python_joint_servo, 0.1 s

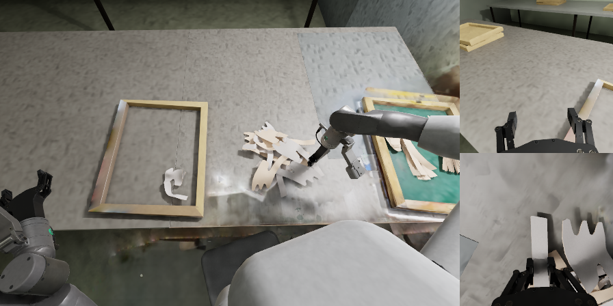R joints 104 66 -129 -99 -65 -59 14, 353 -336 36, -4 8 -100, -32 94 9, 19. L joints 5 25 -36 -131 -41 61 16, 440 492 298, 90 36 -25, 37 -93 0, 72. Camera 131 74 791, 43 -14 -89, -31 -95 0
right.servo_j([1.809, 1.143, -2.259, -1.722, -1.130, -1.033, 0.251])
right.gripper.move(0.019)
left.servo_j([0.079, 0.431, -0.635, -2.292, -0.711, 1.068, 0.275])
left.gripper.move(0.072)

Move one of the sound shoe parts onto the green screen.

right.servo_j([1.870, 1.178, -2.251, -1.749, -1.093, -1.093, 0.285])
right.gripper.move(0.000)
